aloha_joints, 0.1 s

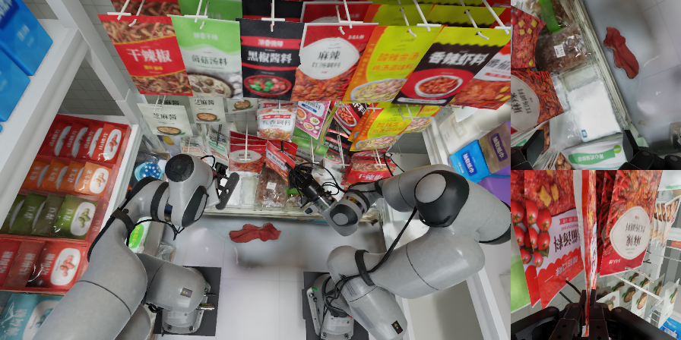R joints -57 30 45 -159 119 98 -12, 464 -99 346, 70 70 17, -71 71 -1, 5. L joints -16 -51 -4 -170 -6 136 100, 327 162 411, 27 -12 -95, -87 40 -30, 90. Camera -37 23 1277, 45 1 -89, 4 -100 1
[-0.275, -0.896, -0.075, -2.971, -0.110, 2.380, 1.740, 1.00, -1.003, 0.528, 0.783, -2.775, 2.070, 1.702, -0.213, 0.06]

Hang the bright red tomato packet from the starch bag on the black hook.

[-0.275, -0.896, -0.075, -2.971, -0.110, 2.380, 1.740, 1.00, -0.992, 0.550, 0.779, -2.759, 2.073, 1.710, -0.216, 0.00]
